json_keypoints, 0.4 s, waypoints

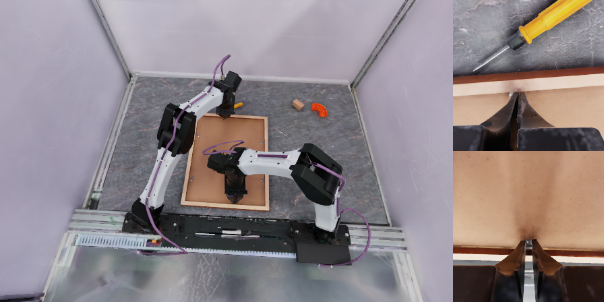R 109 9 24, -2 -1 -100, 5 -100 1, 7. L 496 64 35, 44 -4 -90, -7 -100 1, 0. Camera -166 33 910, 48 2 -88, 6 -100 1
{"right": {"points": [111.7, 10.8, 143.7, 108.8, 23.0, 23.6, 110.2, -4.1, 23.8]}, "left": {"points": [442.6, 68.7, 142.5, 494.9, 53.9, 35.0, 496.3, 73.8, 34.9]}}

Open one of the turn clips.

{"right": {"points": [109.6, 16.3, 143.9, 101.8, 22.1, 23.9, 115.9, 7.9, 23.9]}, "left": {"points": [454.1, 101.0, 135.1, 484.2, 59.2, 26.2, 497.8, 73.9, 26.2]}}
